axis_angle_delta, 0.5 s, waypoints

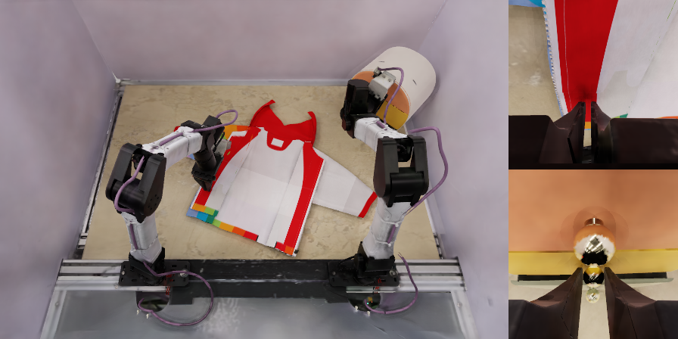R 529 -390 143, 64 -69 -32, -73 -69 3, 21. L 273 165 40, -4 -7 -100, -33 -94 8, 7. Camera -148 16 971, 46 0 -89, 0 -100 0

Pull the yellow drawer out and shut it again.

right position: 0.1 0.0 -0.1; rotation: 0.42 -0.91 -0.03 0.2; gripper: 3.4
left position: 0.0 0.0 0.0; rotation: 0.67 -0.70 -0.26 0.1; gripper: 0.0
